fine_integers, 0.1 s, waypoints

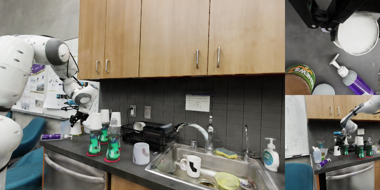R 576 314 257, 4 52 -85, -100 4 -2, 62. Camera -163 -563 499, 91 41 0, 41 -91 4
57604,31361,25689,-18634,19316,5076,6202

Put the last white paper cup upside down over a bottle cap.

56514,30463,25590,-18930,19563,5140,6322
